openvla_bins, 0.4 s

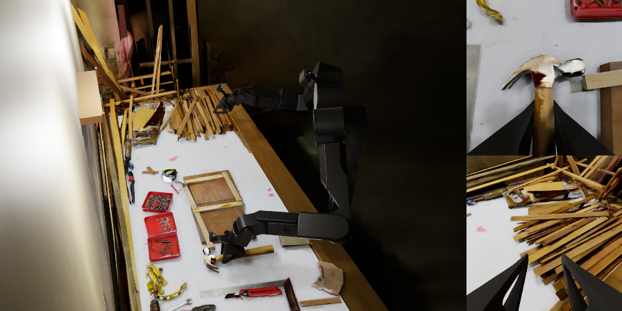R -87 -244 2274, -79 38 48, 22 -55 80, 53. L -34 379 1586, -46 77 45, -19 -57 80, 25. Camera 1228, 0 -83 -56

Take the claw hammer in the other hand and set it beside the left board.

128 128 128 128 128 128 135 128 128 128 127 130 128 0
